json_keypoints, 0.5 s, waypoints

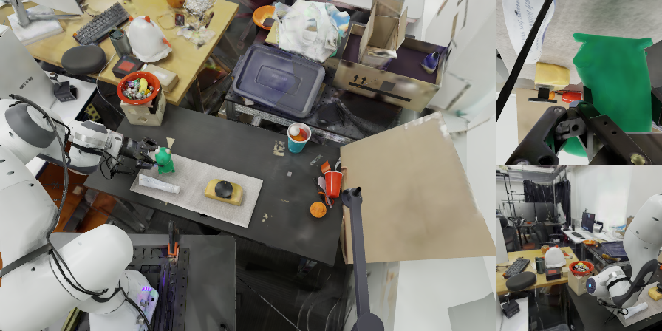R 524 -15 86, -7 -85 -52, 100 -4 -8, 52. Camera -101 -346 1213, 46 -1 -89, -2 -100 0
{"arm": {"points": [532.8, 87.2, 148.5, 488.4, -13.4, 88.7, 559.9, -16.1, 83.1]}}

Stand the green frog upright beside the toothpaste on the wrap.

{"arm": {"points": [536.6, 87.5, 130.0, 509.7, -13.0, 68.1, 542.5, -14.5, 65.0]}}
